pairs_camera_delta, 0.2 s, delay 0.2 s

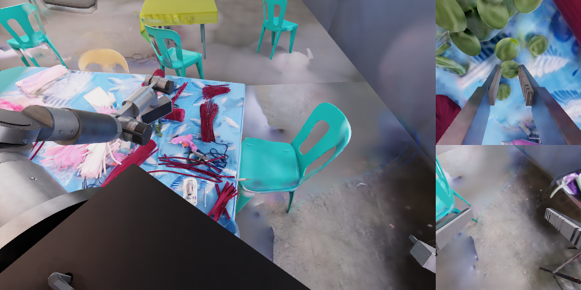R 653 316 634, 43 -1 90, 82 44 -38, 92. L -302 -83 1046, -14 52 84, 74 -51 44, 22. Base. Head 36 50. Camera 760, -1 -65 -76

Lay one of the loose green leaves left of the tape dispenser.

R: position x=+0 y=+0 z=+0 rotation rx=+0.0 ry=+0.1 rz=+0.0 | L: position x=+3 y=-24 z=-26 rotation rx=+0.5 ry=+0.0 rz=-0.4 grip=-7 | base forward=+0 left=+0 turn_left=+0.0
